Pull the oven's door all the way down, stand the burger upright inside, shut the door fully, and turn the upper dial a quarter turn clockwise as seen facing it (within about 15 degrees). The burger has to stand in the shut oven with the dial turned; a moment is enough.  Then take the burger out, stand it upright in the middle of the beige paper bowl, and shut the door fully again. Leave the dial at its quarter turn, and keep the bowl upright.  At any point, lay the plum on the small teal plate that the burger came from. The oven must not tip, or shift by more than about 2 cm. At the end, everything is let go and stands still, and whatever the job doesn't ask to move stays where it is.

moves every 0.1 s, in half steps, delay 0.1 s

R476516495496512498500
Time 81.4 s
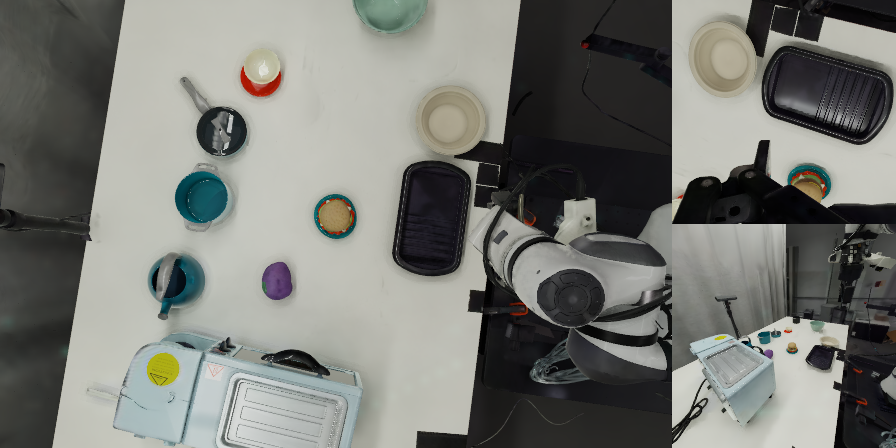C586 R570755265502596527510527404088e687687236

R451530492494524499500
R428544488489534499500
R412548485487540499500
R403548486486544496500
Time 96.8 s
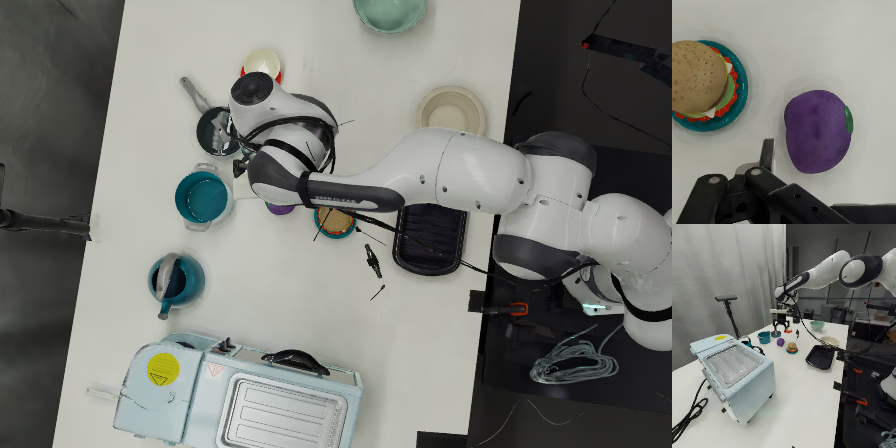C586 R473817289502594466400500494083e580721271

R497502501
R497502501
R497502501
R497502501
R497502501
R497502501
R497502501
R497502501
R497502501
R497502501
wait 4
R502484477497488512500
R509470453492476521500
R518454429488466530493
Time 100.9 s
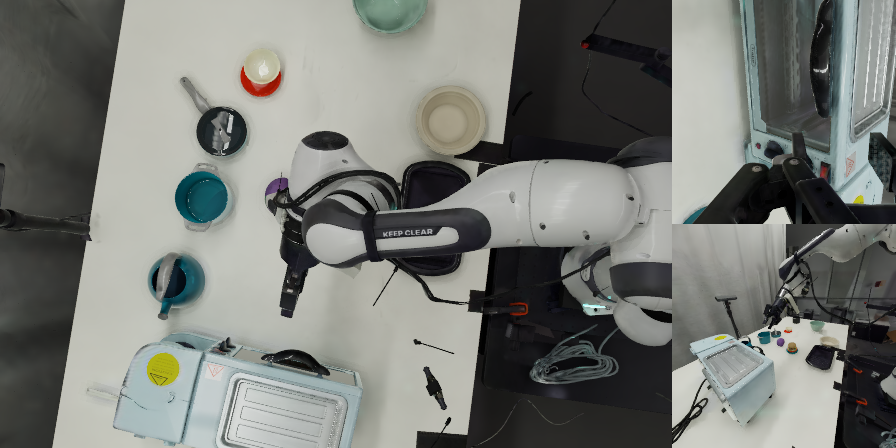C586 R483779231481564426484423438047e606690263

R519494493
R511496496
R504498497
hold
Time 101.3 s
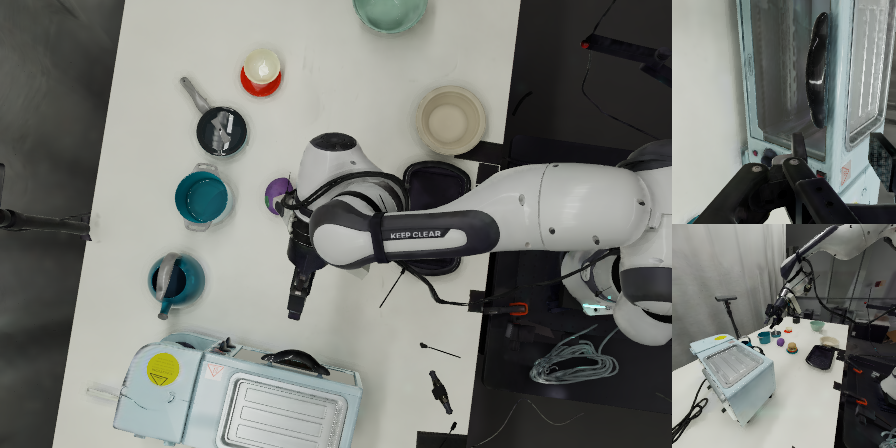C586 R486778230482564426484423438047e608689262

R495502502
R495502502
R495502502
R496502500
R496502500
R496502500
R498522477
R499542455499498502500
R500560438
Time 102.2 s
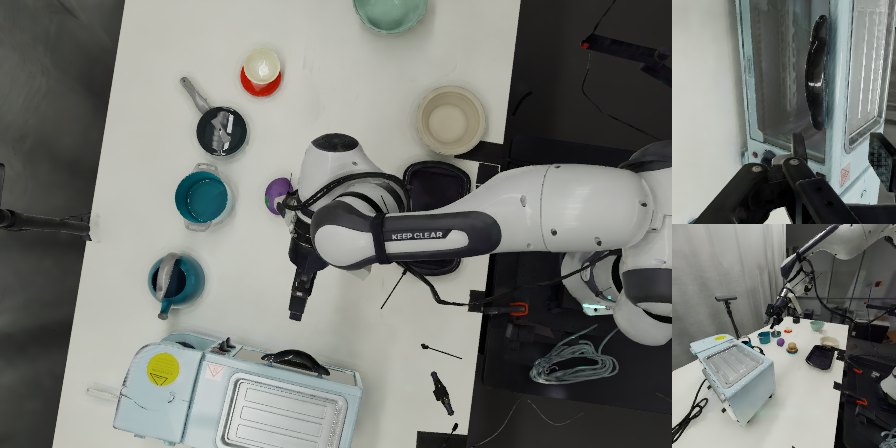C586 R487779228482564425484423438047e607689261

R500570429502498501500
R500574425
R498572428502498501500
R491570430
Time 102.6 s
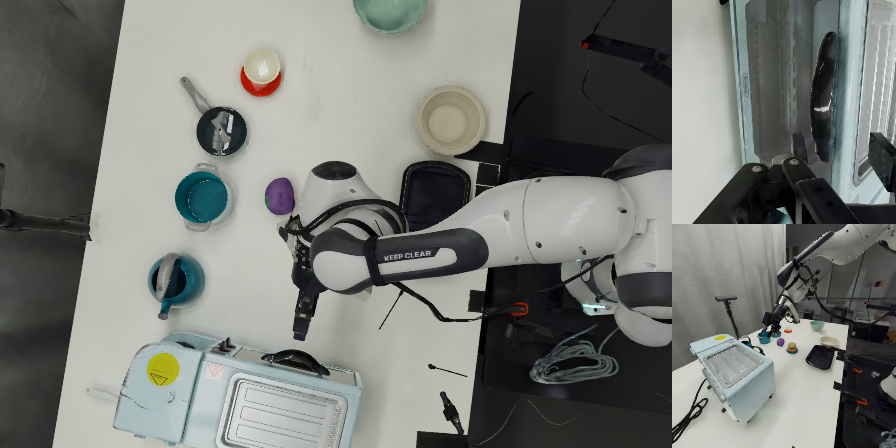C586 R488789217484563424485423438047e604691261

R486570431
R482564439
R481554447
R480544458
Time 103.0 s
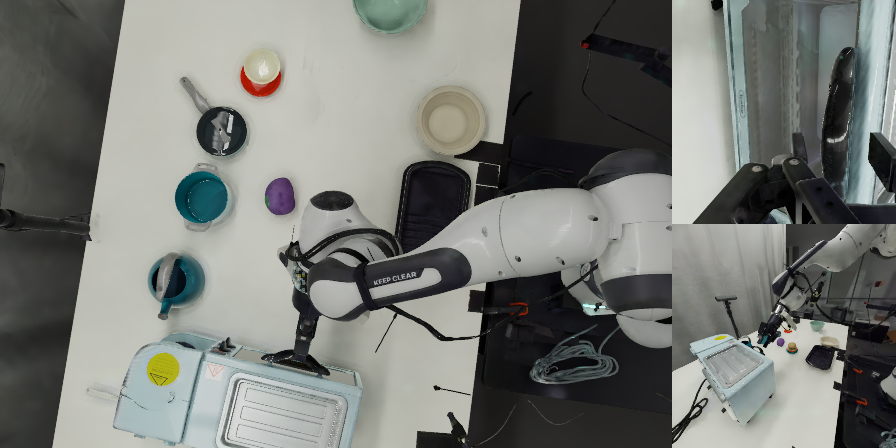C586 R488797208484563424485423438047e600693260

R483528474
R482514487
R482506496503502504460
R483502499503502504460
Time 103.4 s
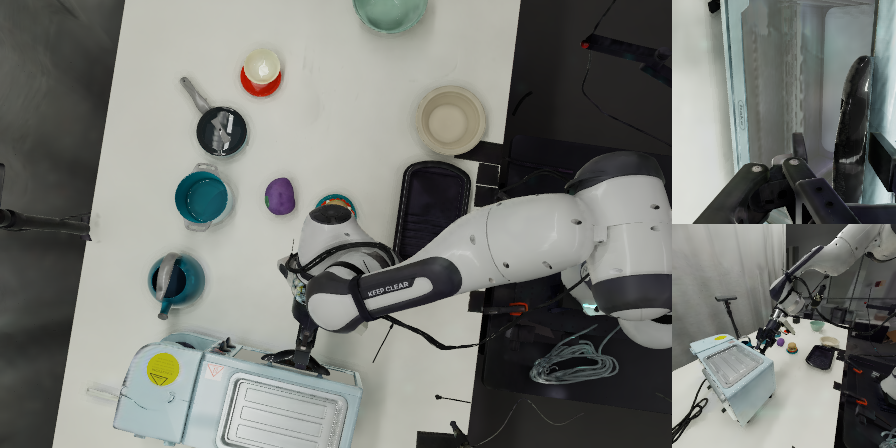C586 R487801204485564424485423438044e598695260

R484502497503502504460
R486504498503502504465
R491510500504502502475
R491512505504502502478
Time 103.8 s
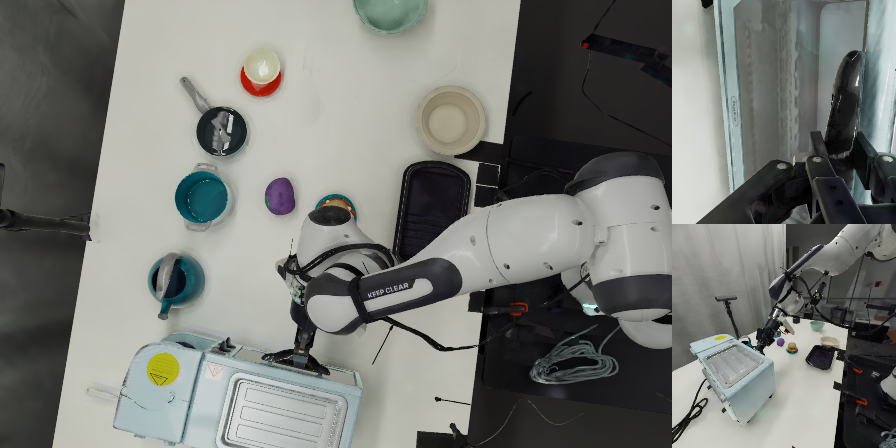C586 R486800203484563424486422438023e598695260

R491512505504502502478
R491512505504502502478
R491512505
R491512505
R491512505
R491512505
R491512505
R491512505
R491512505
R491512505
R495516529499502502490
R502518552494502504490
R508532577489502504490
R513546599487502505490
R516558613487502505490
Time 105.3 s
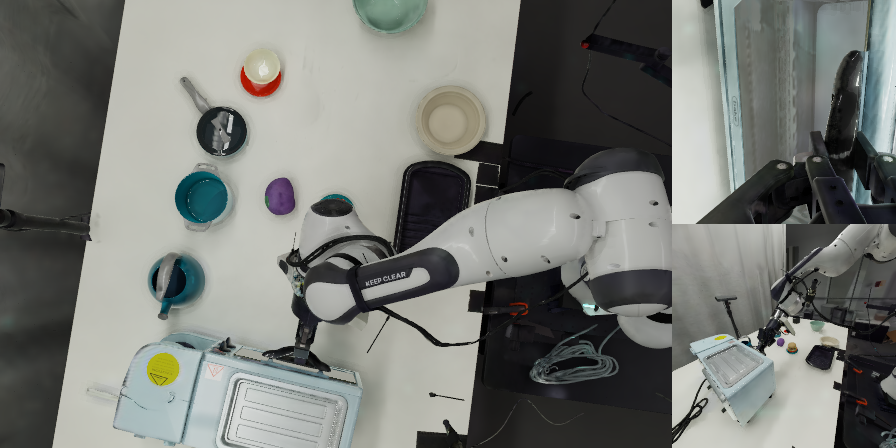C586 R487801207483558420487418444023e597697263

R516576616489502506490
R516590611489500506490
R515598600490500507490
R512606583490500507490
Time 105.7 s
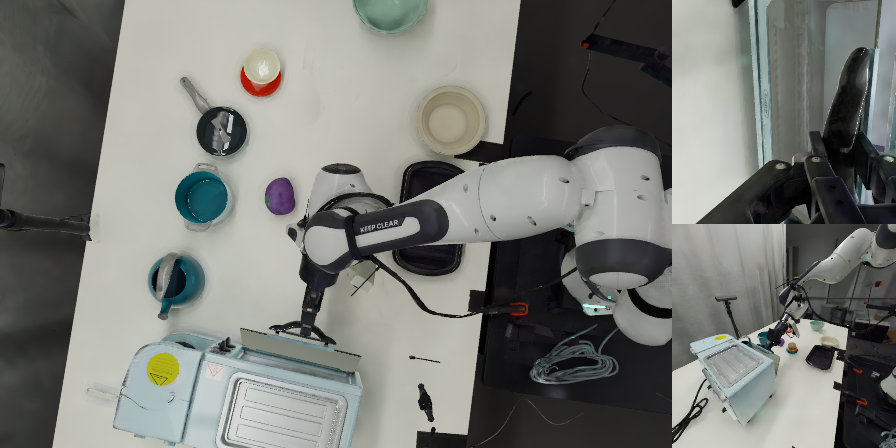C586 R490807219481550416488414451024e596700270

R511612567489498506490
R500500500500500500490
R500500500
R498490490
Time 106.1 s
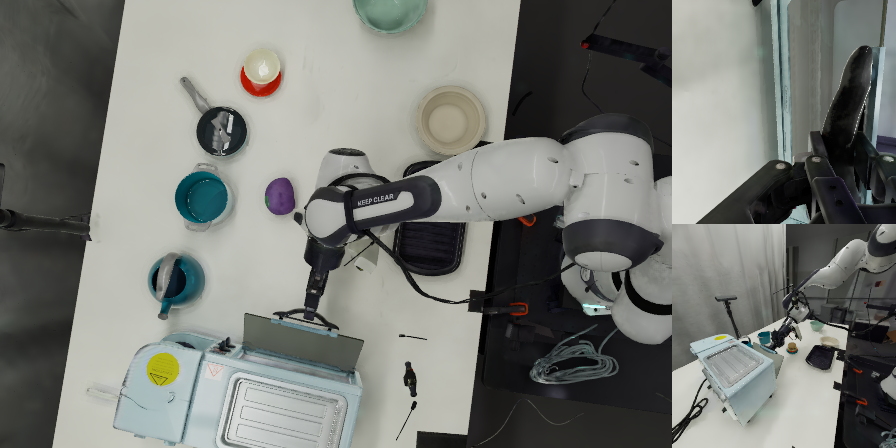C586 R491811224480546414487411456024e595703274

R497488488
R499488488
R497496496504496502514
R496502503502494505507
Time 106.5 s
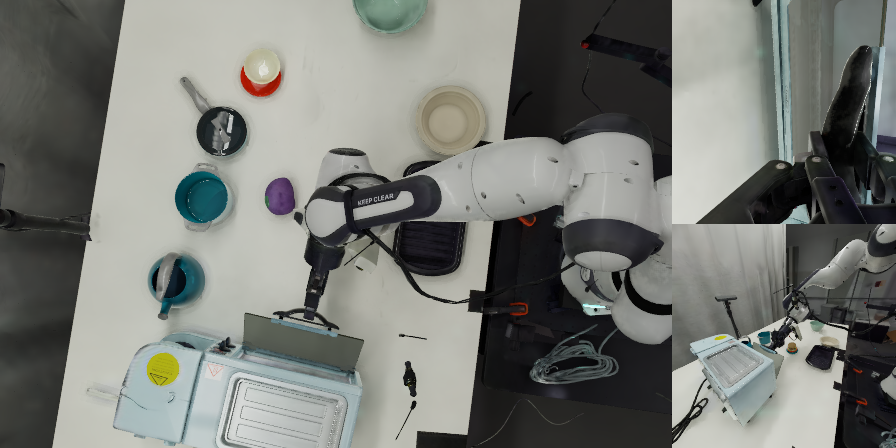C586 R491811224480546414487411456024e595703274

R500518515502494505507
R503534528503496504500
R505552536
R506564538
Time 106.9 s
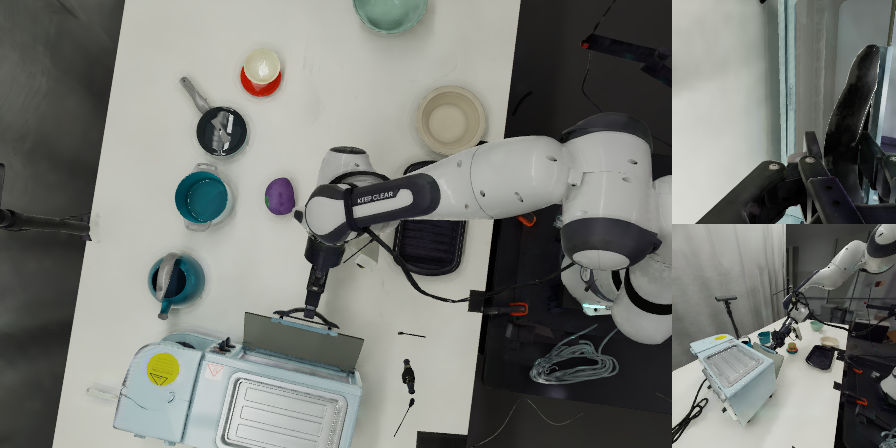C586 R491813227479546414489411455031e595704275

R504552529
R501536516
R503500526502496496500
R507472536503496495500
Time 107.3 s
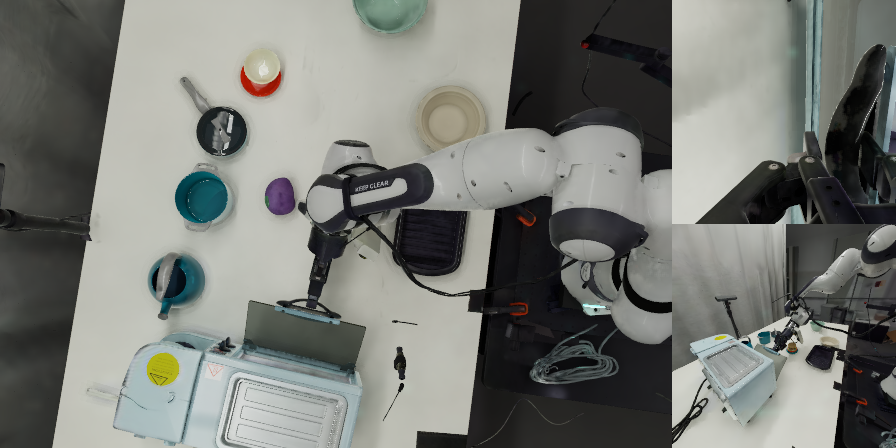C586 R491819230478546414489411456031e594707277

R503430517504502482500
R503396493504508469500
R505386469506510463500
R509390453507510461500
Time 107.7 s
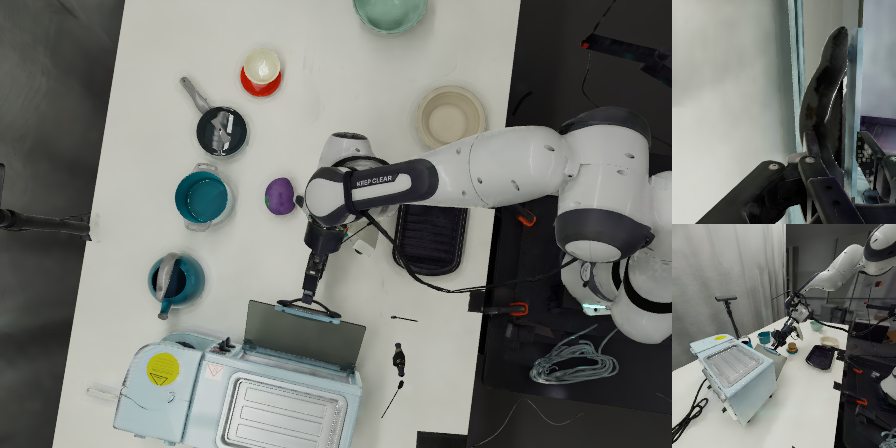C586 R489809232478546414480412457031e596703275

R511424439510514456500
R515460434508518451500
R516506441508522449505
R513538453508524449505
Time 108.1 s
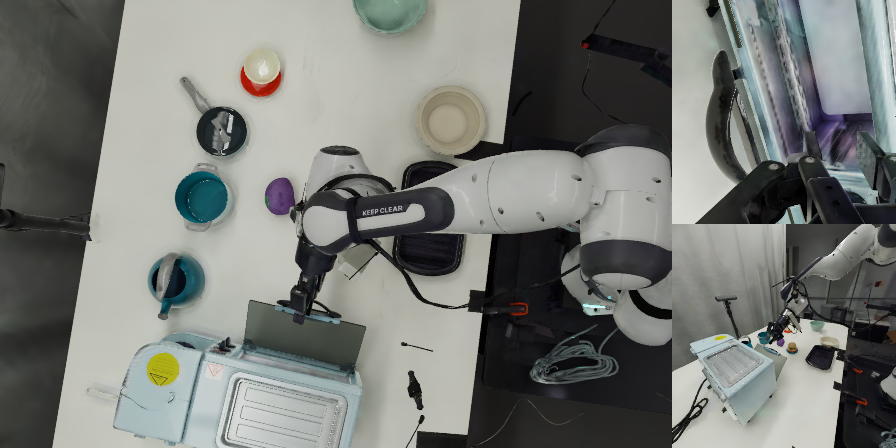C586 R487799223480550416463417459031e598698268

R517564483509524451505
R518580508510524456500
R518590537507524457500
R518590551507524457500
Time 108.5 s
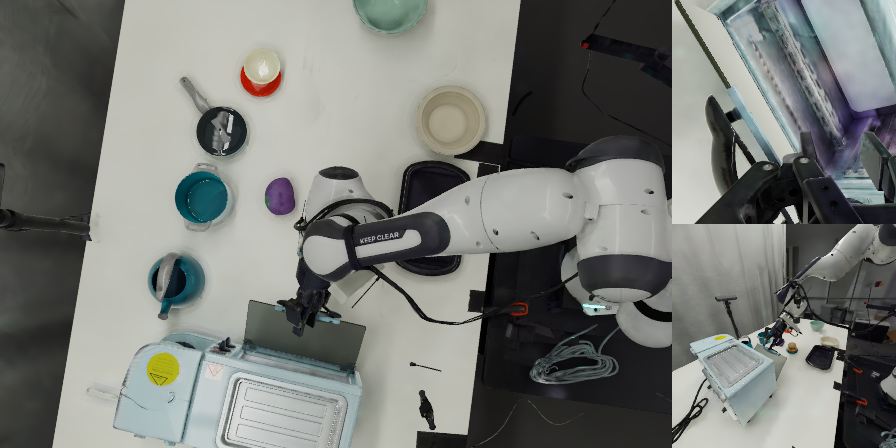C586 R488808219481557420440429464036e596699266

R517582552507520461500
R514572542507518466500
R509560528507516470500
R505548518506512474500
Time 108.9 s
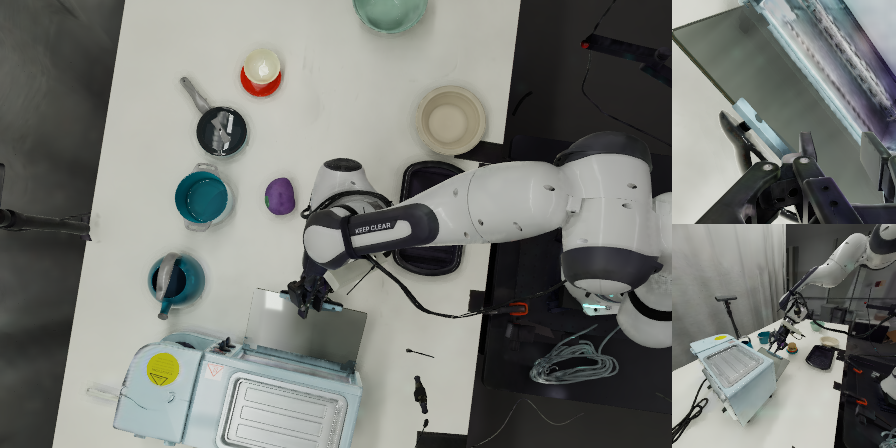C586 R491819226482560422426439470036e593702267

R503538512506510478500
R501532512505508480500
R499528511506506483500
R498528510505506485500
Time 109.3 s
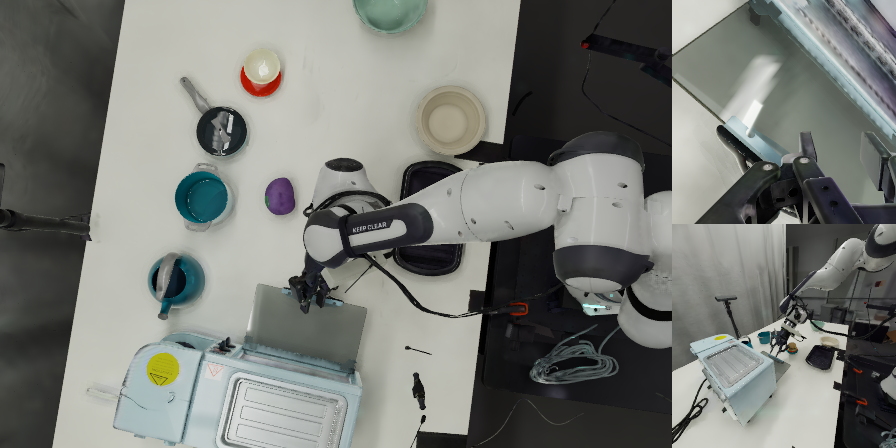C586 R492823227482562423421445474036e592704268

R498528510505504485500
R498528508505504485500
R498526508506504487500
R497520507505504489500
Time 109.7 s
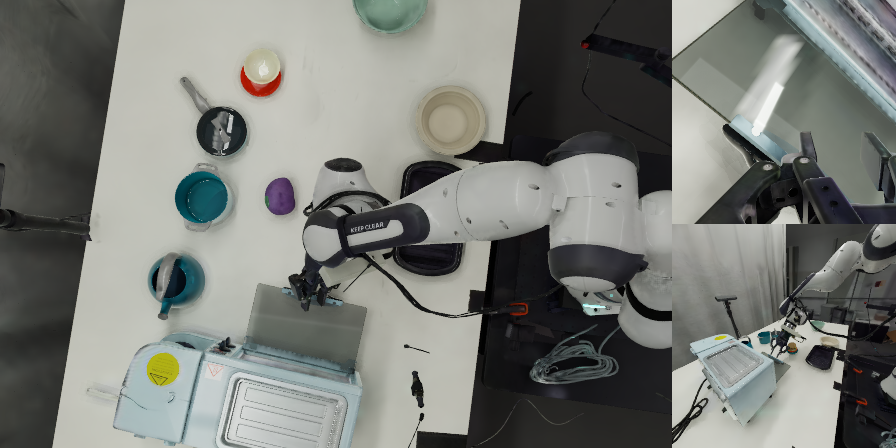C586 R492826228483563424419447475036e591705268

R497514505504502491500
R497508505504500491500
R497506505504500491500
R498506504504500491500
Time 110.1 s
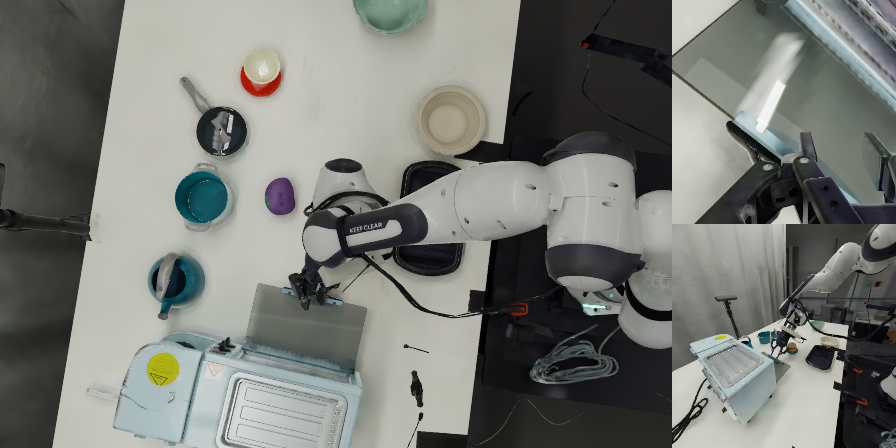C586 R492827228482563424418448476036e590705268

R498506504504500491500
R499506502503500493500
hold
hold
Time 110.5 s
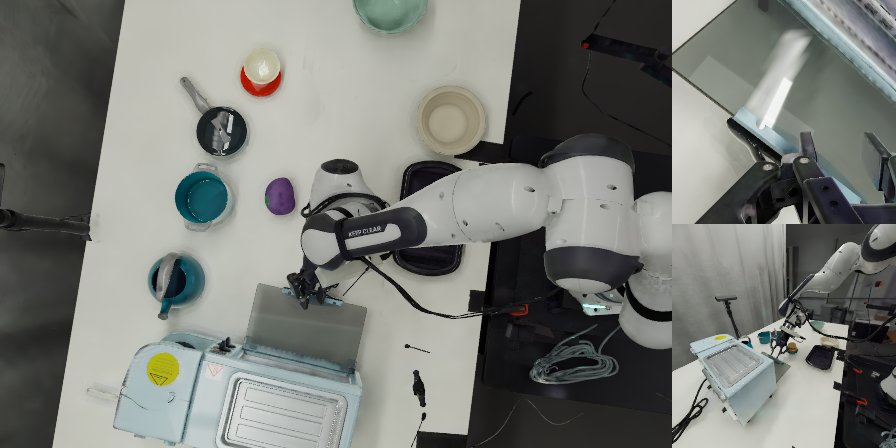C586 R491828229484565426416451475036e590706267

hold
hold
hold
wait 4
R506476520496510489515
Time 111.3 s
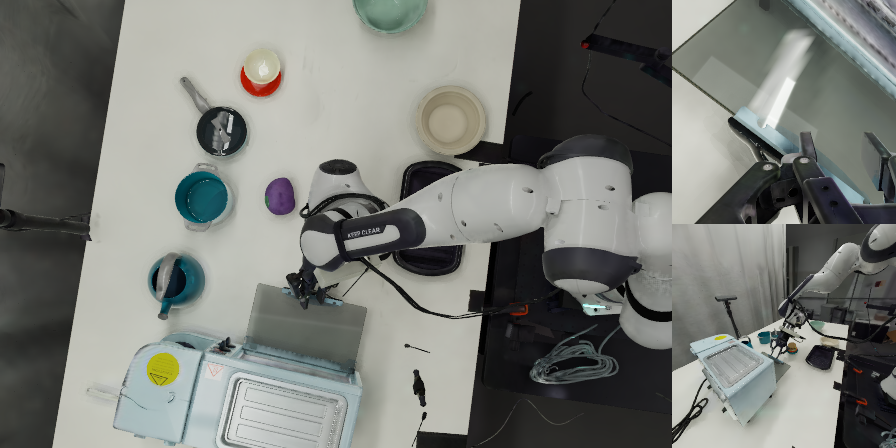C586 R491828229485565426416452475036e589706267

R510456540493520477515
R516440560493528468524
R521428574493532464515
R528436582494532466520
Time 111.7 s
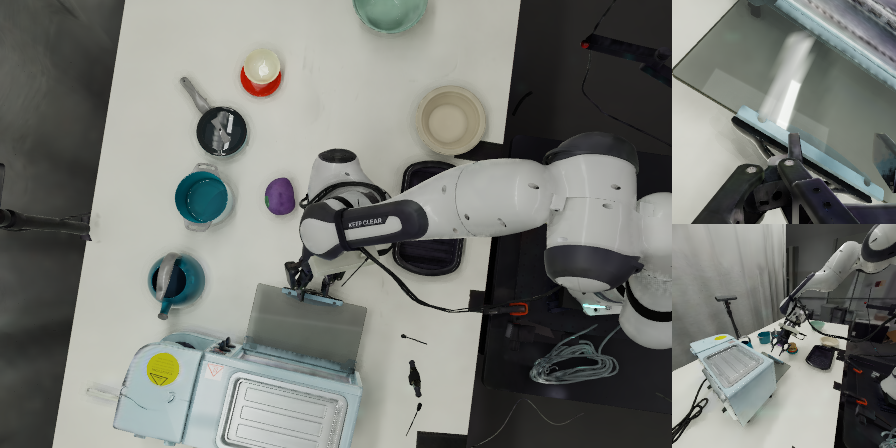C586 R492823236485564425408464487057e591704268

R533448586495528469515
R536462583496526471507
R538476584495524473507
R538484584494522475507
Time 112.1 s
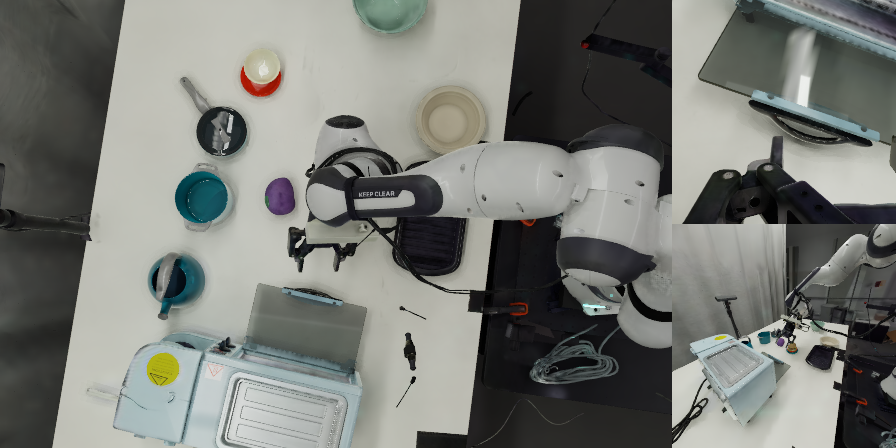C586 R496818250485564425402479501074e595701270

R539488582495520478505
R535488585495520478507
R531488585495520478507
R529488584495520478507
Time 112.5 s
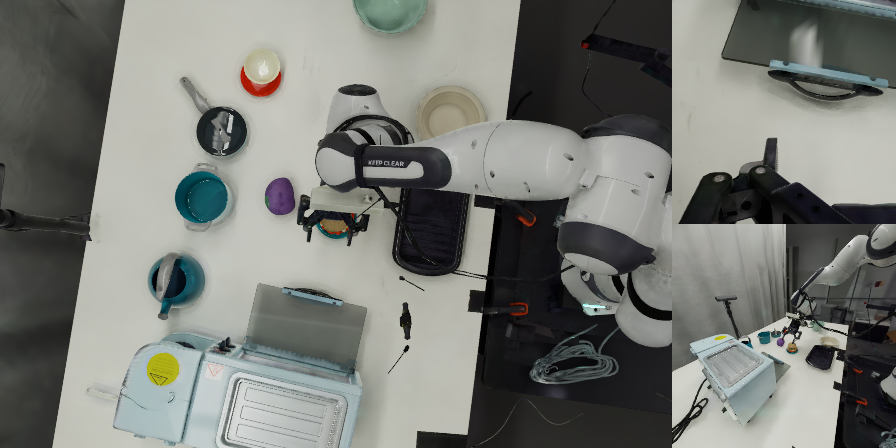C586 R501818262485564425401490511082e597701273

R525492583495516482500
R523498584497512488500
R518504579497508492500
R511506556496504494500
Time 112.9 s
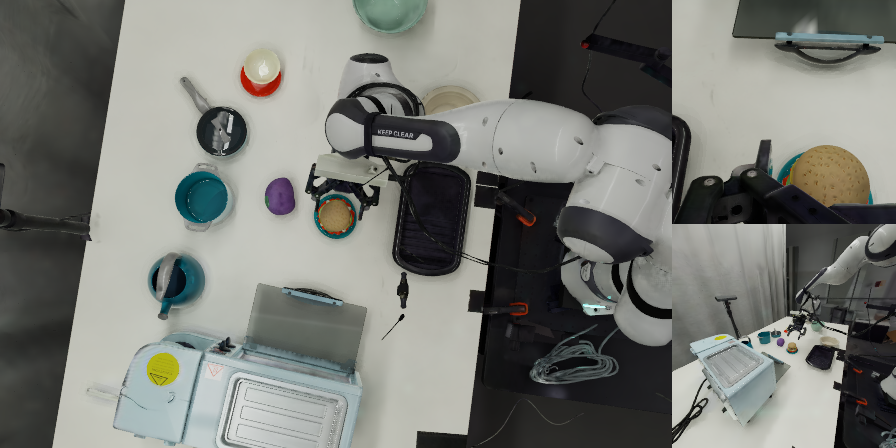C586 R506817275485565425402499519086e599701277

R507508547
R501510540
R498510537
R497508534
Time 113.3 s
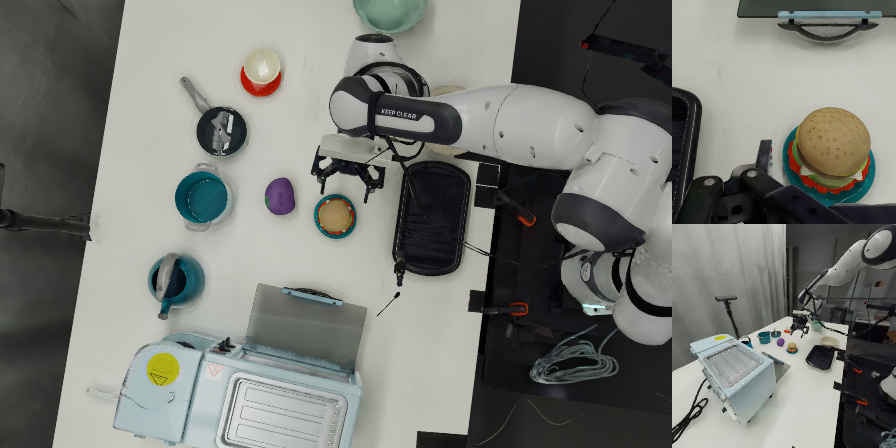C586 R508818284486565425402502520086e599704280

R498506528
R498504523
R499502522
R498502519
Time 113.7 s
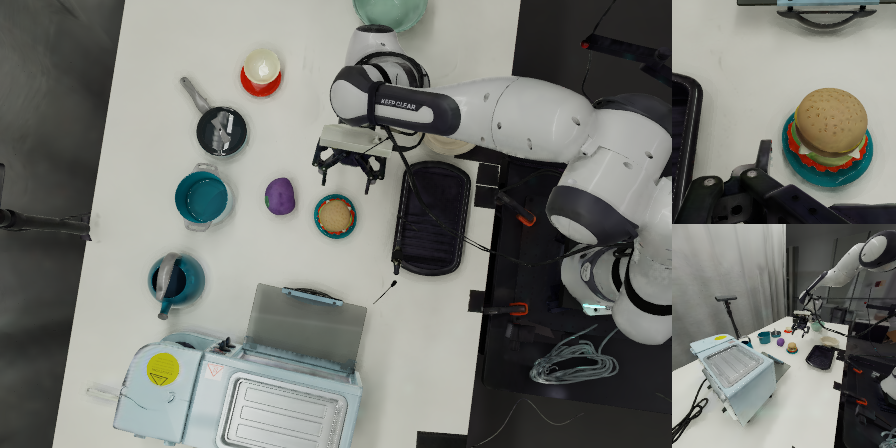C586 R509819288486565425402502520086e598705282

R498502519
R498502519
R499502513
R497502507
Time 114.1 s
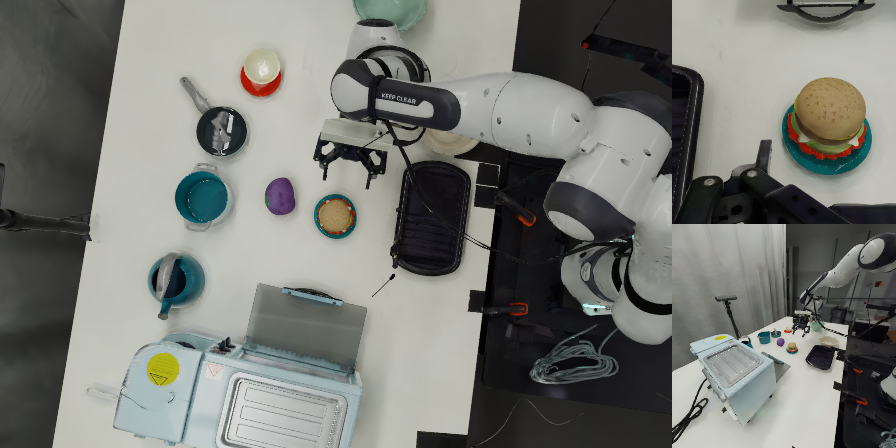C586 R510819291486565425402503521086e598706283

R495500502
R495500502
R496498500
R496498500
R496498500
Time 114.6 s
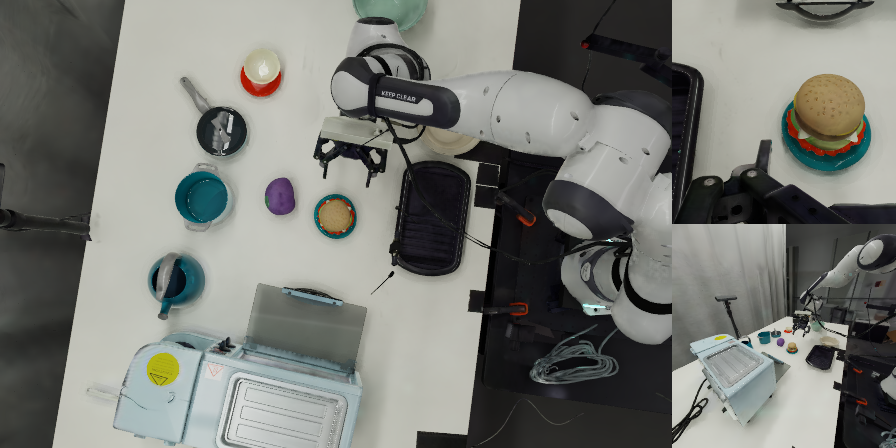C586 R509820291486565425402503521086e598707284

hold
hold
hold
hold
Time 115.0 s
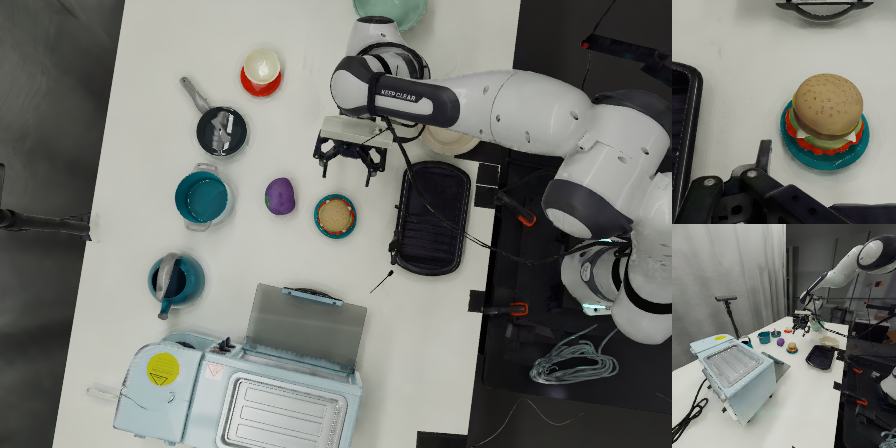C586 R509820292486564425402502520086e598707284

hold
hold
hold
hold
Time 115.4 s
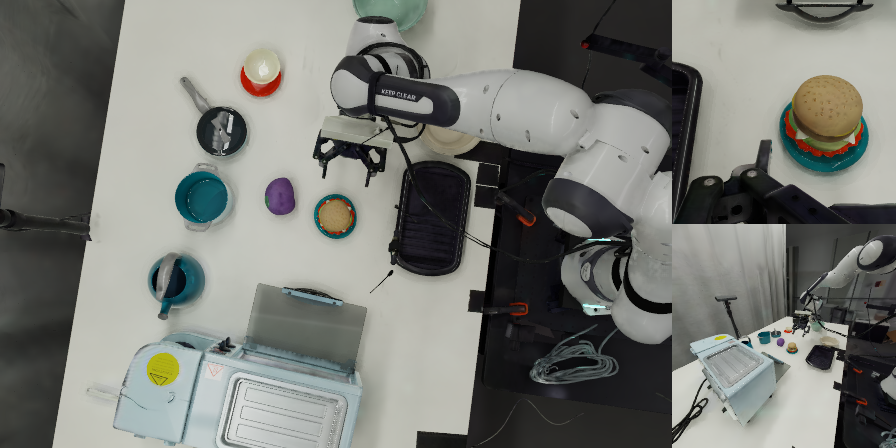C586 R509820291486564424402501519086e597708284

hold
R491524482501504503500
R484546464500504504500
R477564450501506507500
R477574436502506505500
R480576429501506503500
R483570428
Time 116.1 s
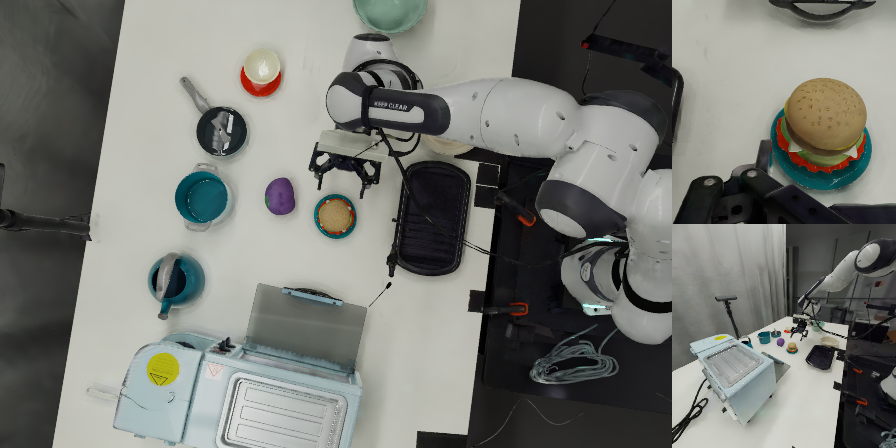C586 R506829283484563424402499520086e595710284

R486556440
R491542454504504502500
R492532465504504502500
R495528469504506502500
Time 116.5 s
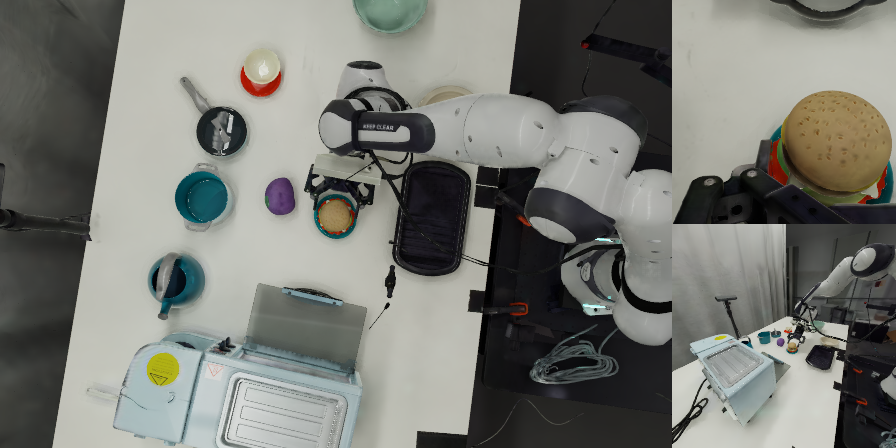C586 R504836275484562424402499520086e592713283

R497520479504506502500
R500514487504506502500
R502510492504506502500
R502506496504506500500
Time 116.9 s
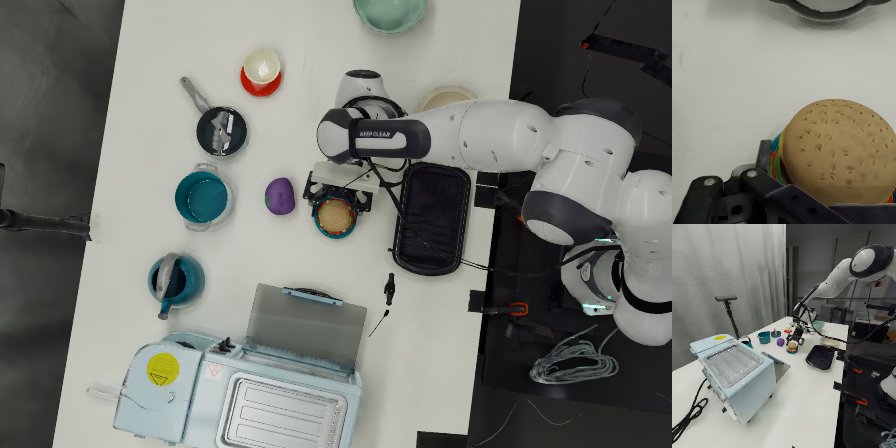C586 R503838272483562424402499520086e591714283

R504506497504504500460
R504506497504504500460
R504504495504504500460
R506504496503502499460
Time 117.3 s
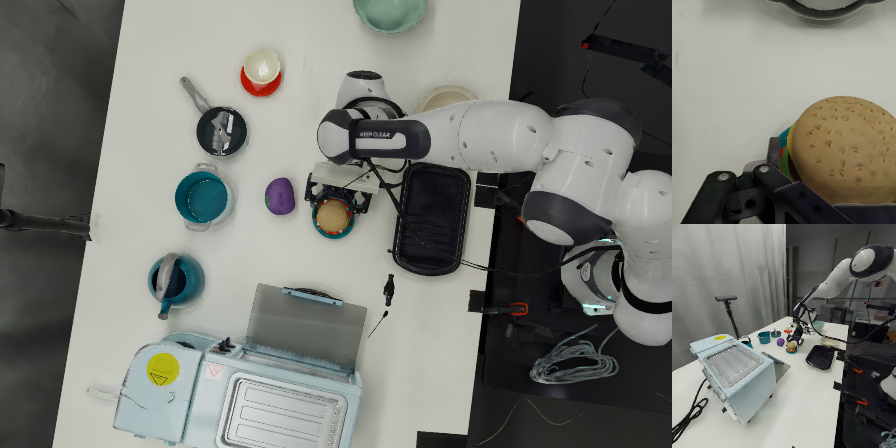C586 R502838272482563424402498522074e591714282

R508504497503500499460
R507504499503500499460
R506502501503500499460
R506502501
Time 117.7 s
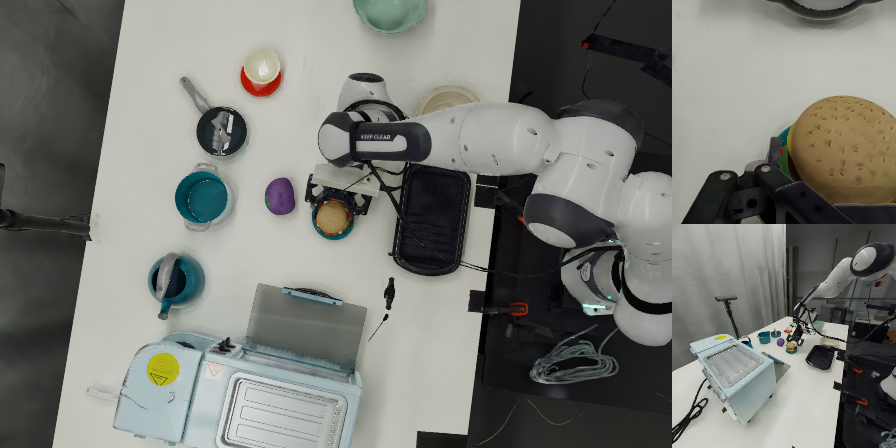C586 R502838272481563425403498522074e591713282

R506502501
R505502503
R503502504
R501502503
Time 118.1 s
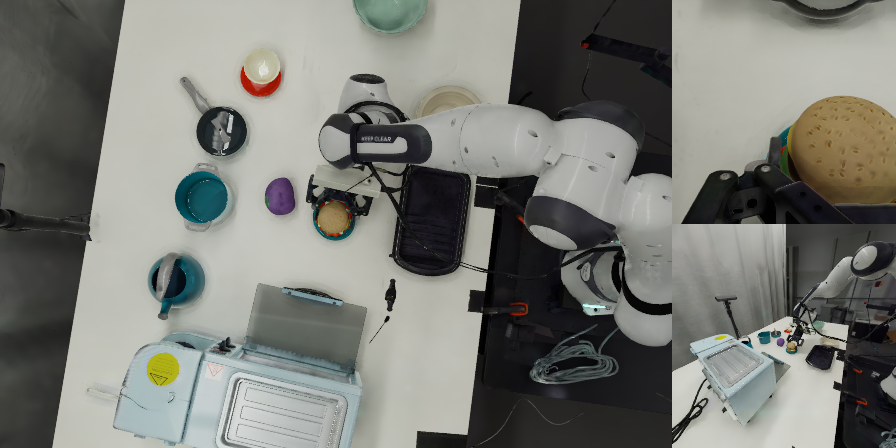C586 R503838272482564425403498522074e592711281

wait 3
R500464504
R501426507
R498386495
R495352478
R498376475
R502412477
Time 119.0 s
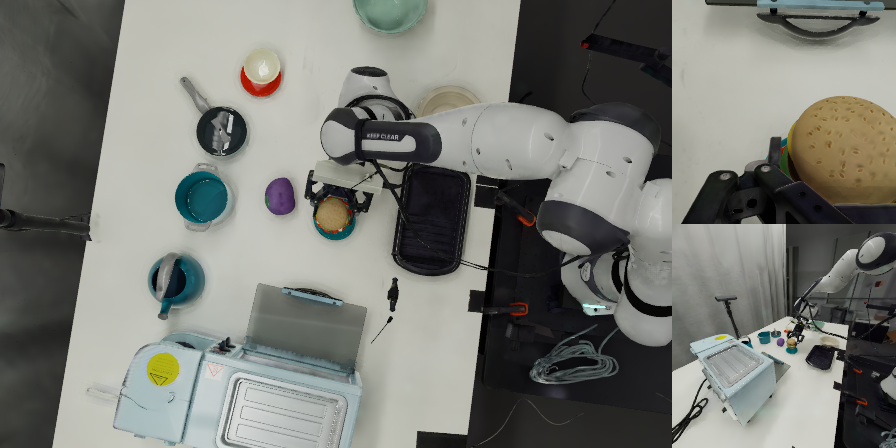C586 R502827273480564426403496522074e594707279

R507452481496500494490
R509476486494500493490
R505484489494500493490
R502482492494500495490
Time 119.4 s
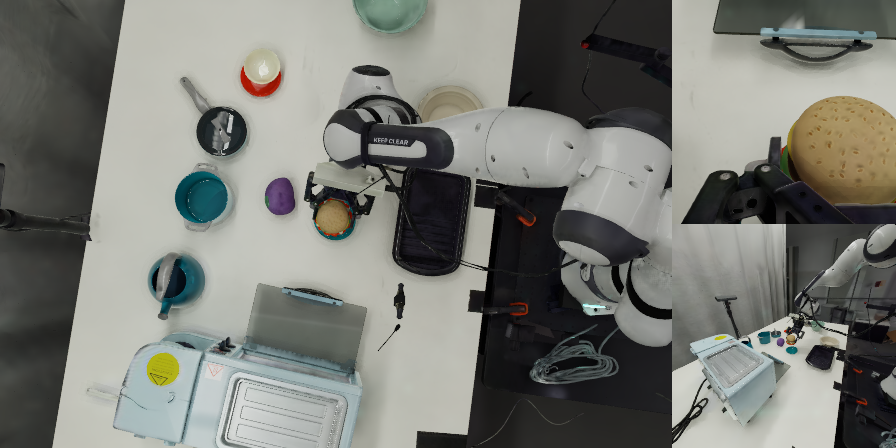C586 R503821271481565426403496522074e597702276

R498482495
R496482500
R495486502
R494490504
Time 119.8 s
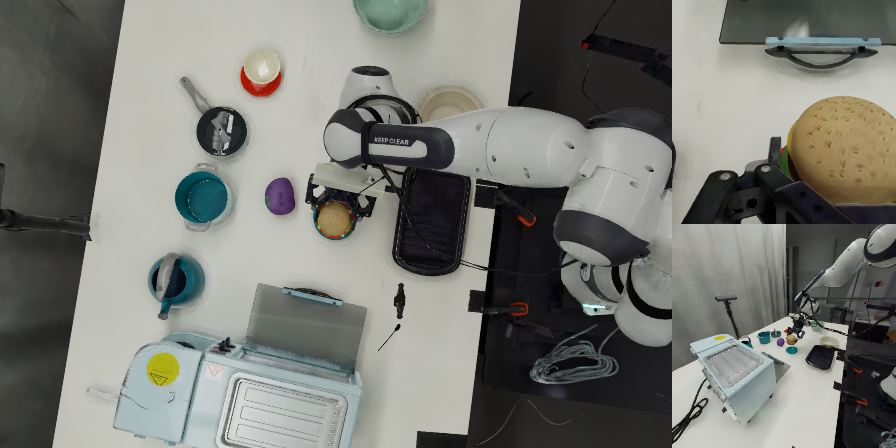C586 R503819270482563425403498522074e598702276

R496496503
hold
hold
R499504497
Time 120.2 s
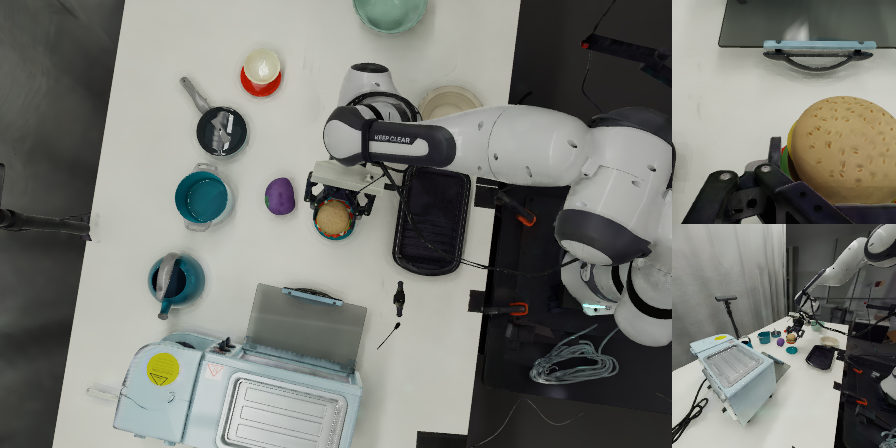C586 R503818270482563425403498522074e598702276

R498504499
R498504499
R499504502
R499504502
R499504502
R498504499
R498504499
R498504499
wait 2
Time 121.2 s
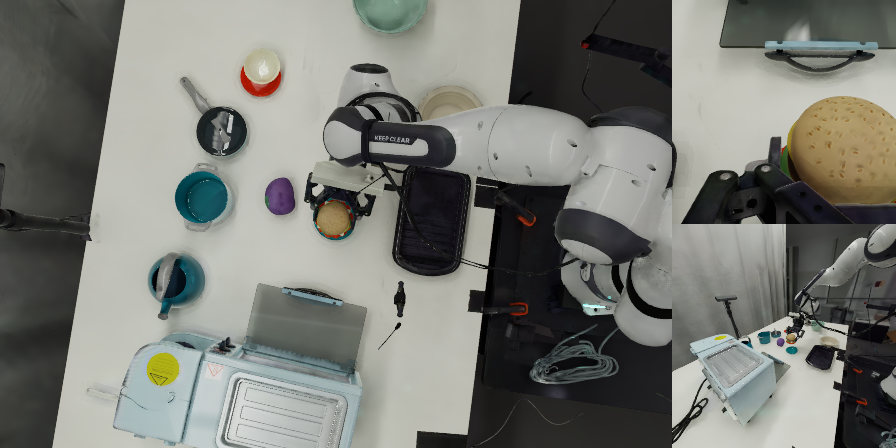C586 R503819270482563425402498522074e598702276

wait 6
R491502472
R482502443
R475502422
R471504407
